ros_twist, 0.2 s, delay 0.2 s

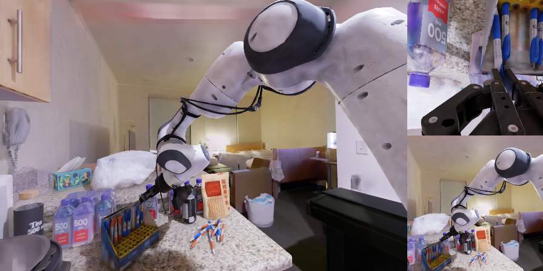R 743 53 166, 75 32 -58, -45 89 -9, 11. Camera 113 326 417, 70 -71 1, -71 -70 -2

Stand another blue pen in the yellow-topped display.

twist: {linear: {x: 0.002, y: 0.002, z: -0.015}, angular: {x: 0.00, y: 0.00, z: 0.00}}
gripper: {position: 0.000}
